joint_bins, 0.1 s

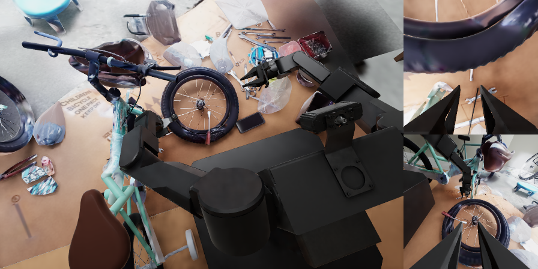R joints -36 30 42 -72 -14 63 -11, 438 -67 318, 6 95 -29, 98 0 18, 27. L joints 40 -34 -62 42 2 -53 -18, 426 342 71, 4 -9 -100, -98 -19 -3, 38. Camera 36 256 1075, 29 -10 -95, -31 -95 0

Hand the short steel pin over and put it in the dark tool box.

128 128 128 128 129 128 127 68 128 128 128 128 128 128 128 97
